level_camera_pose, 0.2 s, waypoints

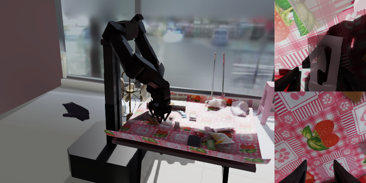R 155 681 1344, -1 100 1, 71 0 71, 42. L 140 761 1613, 1 100 1, -66 1 -75, 68. Base. Camera 778, 0 34 94, 100 0 0
R539670586499600501571500571042 L535690653501600501434501425068 B500500500

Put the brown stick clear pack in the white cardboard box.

L535691653501600501434501425068
